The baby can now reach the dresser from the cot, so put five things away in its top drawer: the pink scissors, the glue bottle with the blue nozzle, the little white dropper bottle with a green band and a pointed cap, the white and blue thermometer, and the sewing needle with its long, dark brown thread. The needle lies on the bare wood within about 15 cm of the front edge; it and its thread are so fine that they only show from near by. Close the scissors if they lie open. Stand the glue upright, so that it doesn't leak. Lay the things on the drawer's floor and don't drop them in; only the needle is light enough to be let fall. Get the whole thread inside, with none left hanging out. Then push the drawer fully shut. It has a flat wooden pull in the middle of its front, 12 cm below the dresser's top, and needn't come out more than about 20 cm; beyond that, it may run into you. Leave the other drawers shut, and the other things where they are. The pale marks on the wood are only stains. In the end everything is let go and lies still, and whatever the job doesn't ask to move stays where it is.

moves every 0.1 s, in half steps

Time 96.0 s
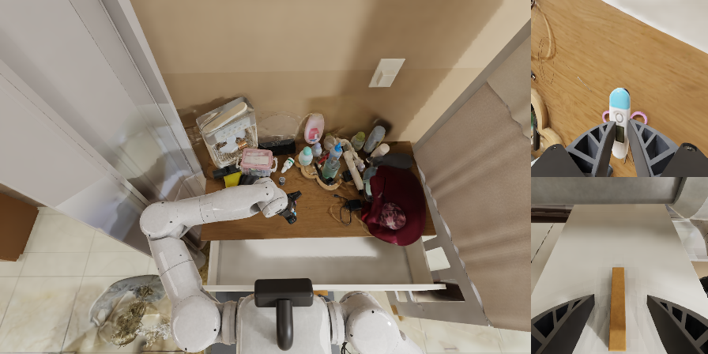C565 R548787253423500564500400501059e610710194 L517743328529594517419534451019e421685300

R551486464498500498513 L459502451495494505490e465472479
R541466478495496497500 L455502456497494507490
R534446485493494493500 L454502450495494507490
R527438490495494495500 L456504450493494507490
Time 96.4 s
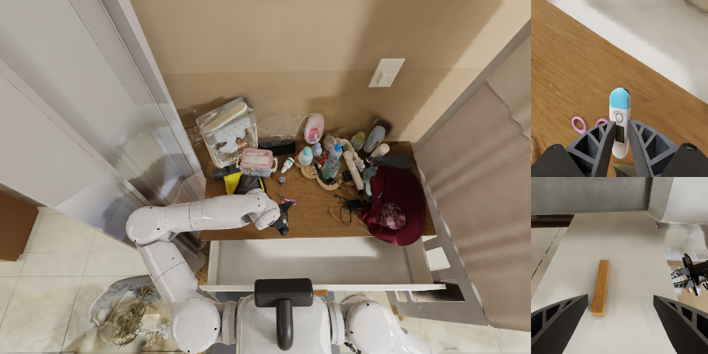C565 R556779248421506562497400506066e616697196 L509743318524596515421529446019e414681296

R523436491495494495500 L457504452495492507490
R523432493495494495500 L454504448495492507490e470470476
R521434493493492495500 L454504450493492509490e474466475
R519434505493492493500e511410535 L451500456495490511490
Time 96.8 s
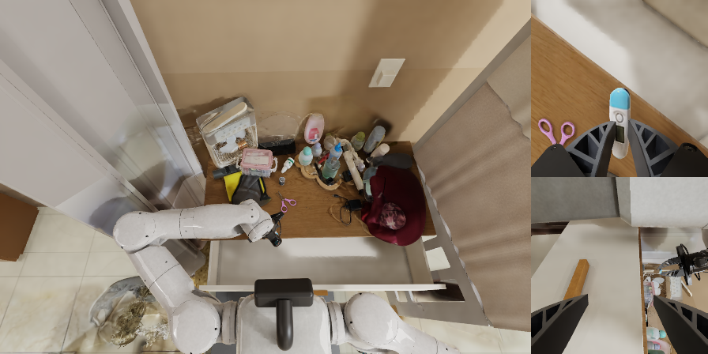C565 R561766245419513557492401511066e620679202 L499744307518598512423522440019e409677291

R519432519492494489500 L452502450494490511490
R516436524494494489500 L455504452494490511490
R515442536496494486500 L455506452494488513490e487466482
R513446549496494484500 L452508450494486513490e489460481
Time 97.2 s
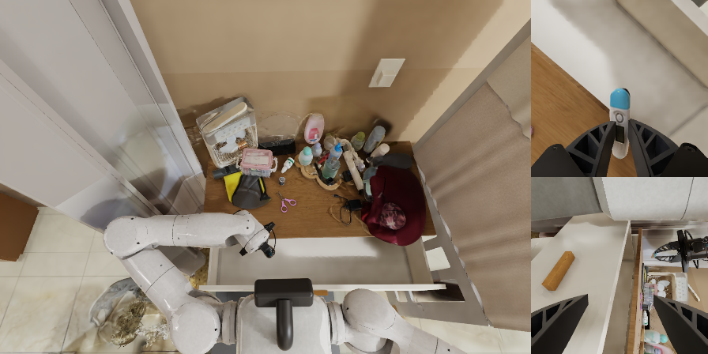C565 R564755250418524552483403517066e616661203 L490745296509599507428512432019e406673288

R511446549498494486500 L454506458496488513490
R510450555498496484500 L460524461494490513490
R509454561495496482500 L464540461490490514490
R506456558498494484500e469450509 L466544460488492514490e509484505
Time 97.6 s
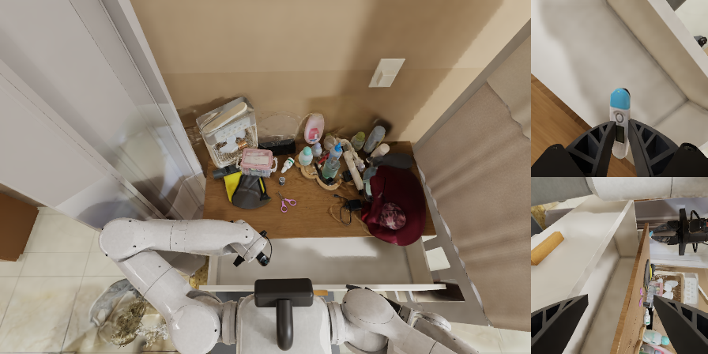C565 R566747259420534549473406521066e609650202 L483749289501600504433503426019e405671286

R505460560498494484500e473458512 L476554473491496509490e511488508
R501462564498494484500 L484562490499498506490
R501462563500494484500 L488564486499498504490
R501464561498494484500 L494566485
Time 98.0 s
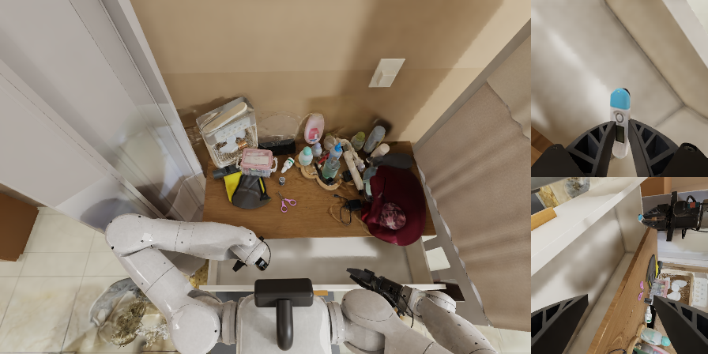C565 R567739273423546544460411524066e604642203 L479762286496600502435499424019e407673288

R499466565498494484500 L497570490502500500490
R497468563498492486500 L497568494
R497470563498492484500 L498568488
R498470567498494484500 L499572494
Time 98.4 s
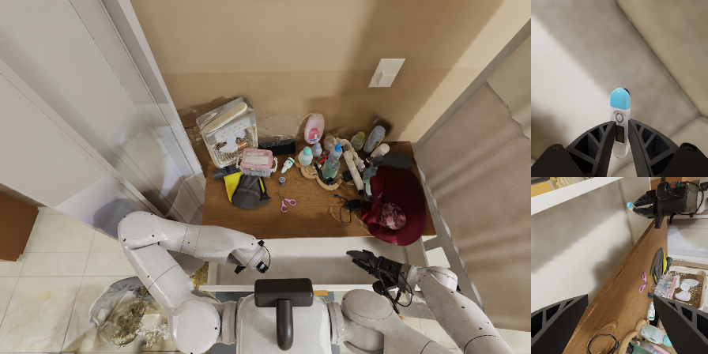C565 R568733286428556540450417526066e602639206 L479776286497600504435501424019e408681291

R493470562498494486500 L497570492
R495474563500494484500 L497570492
R498474567500494484500 L499572492
R497474565498494484500e496472555 L499570492
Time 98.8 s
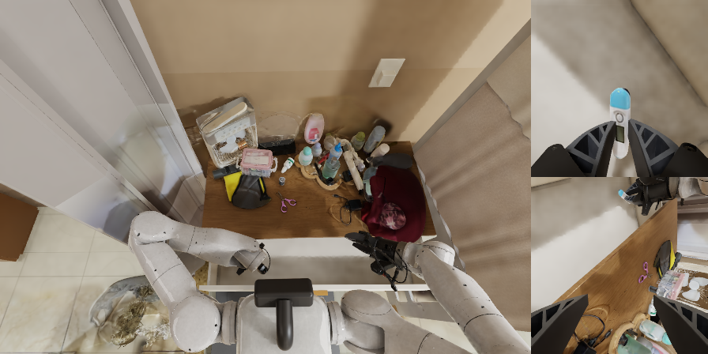C565 R568728299434565537440424527066e603635214 L479790286496600504435500424019e411689293

R497474565498494484500e491468562 L499570492
R498476567497494482500 L499572492
R497476565498494484500 L499568490
R498476567498496484500 L499546492
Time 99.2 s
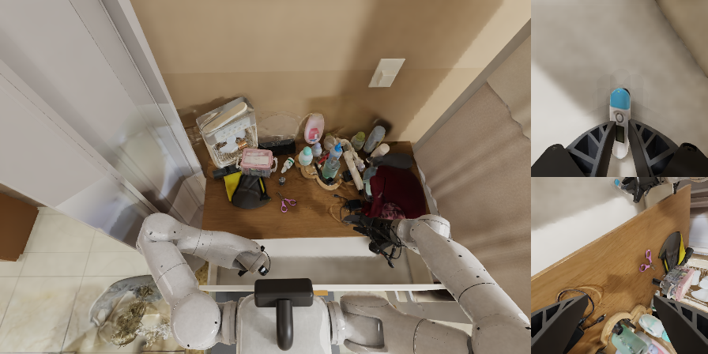C565 R568724312441574533431433527066e600629226 L479803286496600503435500424019e413697294

R498476571497498482500 L499526494
R498478567499496482500 L502516498
R498480567499496482500 L501510496500502498514e497512494
R496480569497498482500 L499510496500502498513e495512495
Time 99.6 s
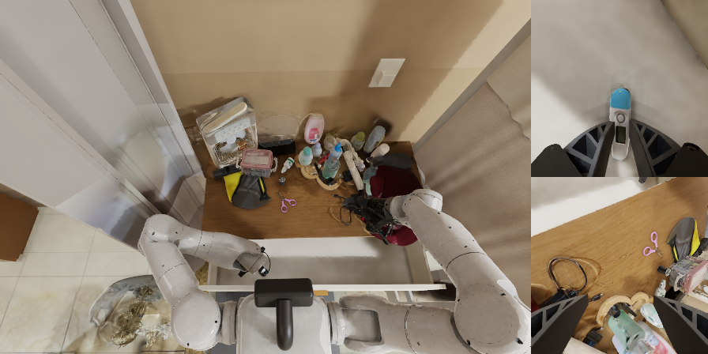C565 R569721324449581530424442528066e595624237 L479805285497600503434500424022e414699293

R496482567497498482500 L497506496500500500510
R496484569499498482500
R496486573499498480500
R494486570499498482500
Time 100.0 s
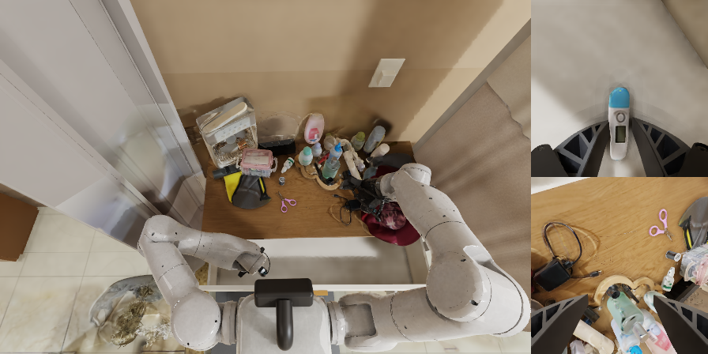C565 R569718340462588528416455529066e583621252 L479806285497600503435500424031e413700293

R494488570501500482500
R494490572501502480500
R494492568501500480500
R492496570501502478500
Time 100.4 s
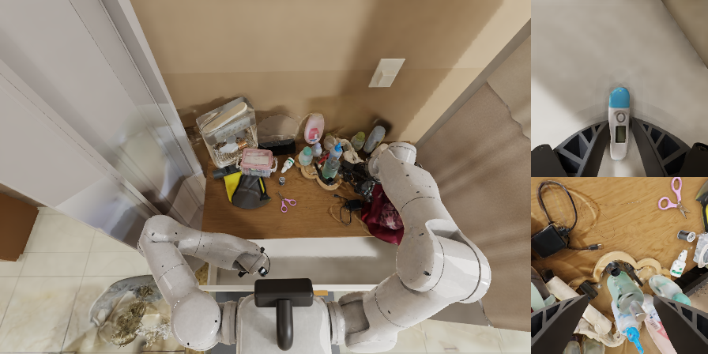C565 R569716354476593529410468531066e572621264 L479806285497600503435500424032e413700293

R492500574501504478500
R490502570503502479500e465520550
R492504570503502479500e472524546
R486502571503504481500
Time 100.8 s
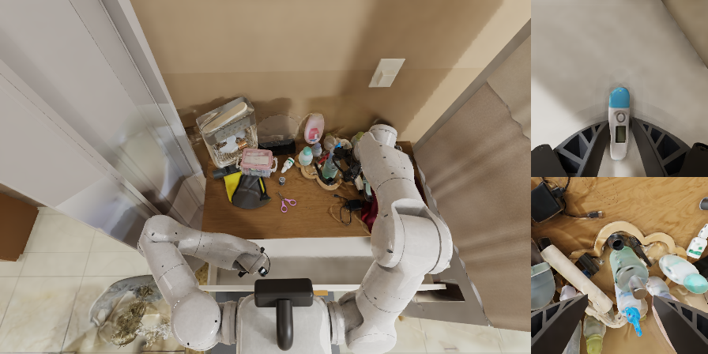C565 R569717368493595530408483534066e563625274 L479806285497600503435500424032e413700293

R487504565503504481500
R490502542502500488500
R495500533503500490500
R495500535503502490500e499518522
